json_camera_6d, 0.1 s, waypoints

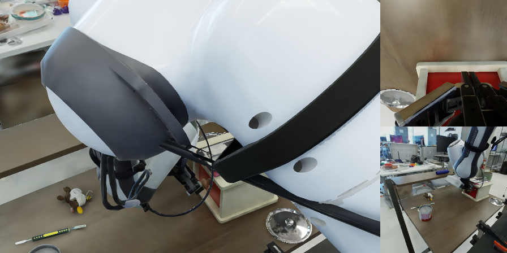R 14 135 944, 44 57 70, -44 -54 72, 6. Camera 732, 0 -80 -60
{"arm": {"position": [0.014, 0.135, 0.944], "rotation": [-0.782, 0.623, -0.018, -0.445, -0.538, 0.716], "gripper": 0.006}}

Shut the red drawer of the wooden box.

{"arm": {"position": [0.015, 0.135, 0.944], "rotation": [-0.788, 0.615, -0.028, -0.444, -0.536, 0.718], "gripper": 0.006}}
